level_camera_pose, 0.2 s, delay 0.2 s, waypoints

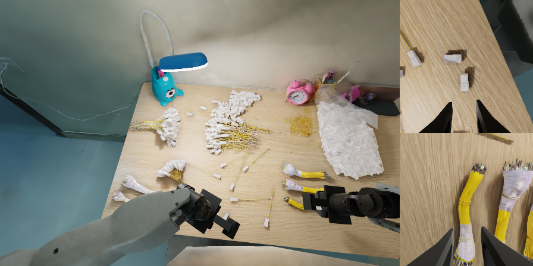R 376 685 83, -18 98 10, 7 -9 99, 29. L 33 679 53, 30 95 -6, -51 11 -85, 25. Base. Head 0 63. Camera 762, 0 89 45, 100 0 0
R594671271482598510507491599029 L508670263530595494449511415025 B500500500 E500500

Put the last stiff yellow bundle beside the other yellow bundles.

R595669271483598510507492599029 L508669263529595494449510415026
